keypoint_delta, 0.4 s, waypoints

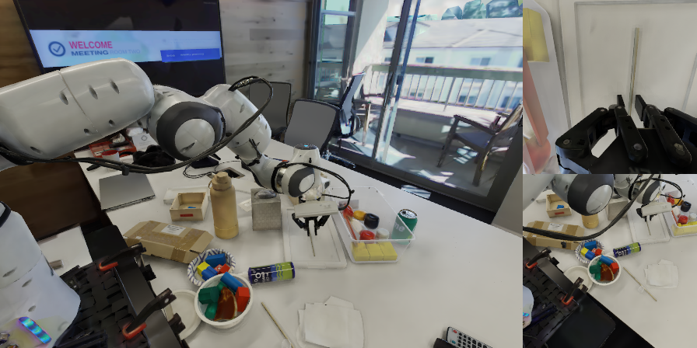R 173 627 736, 12 99 0, -99 12 3, 23. Camera 655, -1 46 89, 100 2 0

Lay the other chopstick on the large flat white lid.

R499438499494501501503500501
